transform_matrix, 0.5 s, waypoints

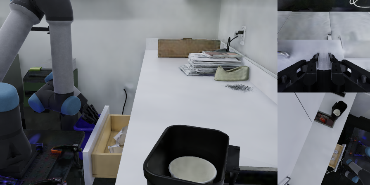R 240 363 -116, 66 -3 -75, 4 100 0, 23. Camera 437 -780 409, -1 95 -31, 100 1 0
matrix: -0.748 0.045 0.663 0.240 0.031 0.999 -0.033 0.363 -0.663 -0.004 -0.748 -0.116; gripper: 0.023

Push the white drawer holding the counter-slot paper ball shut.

matrix: -0.747 0.047 0.663 0.354 0.034 0.999 -0.033 0.359 -0.664 -0.002 -0.748 -0.115
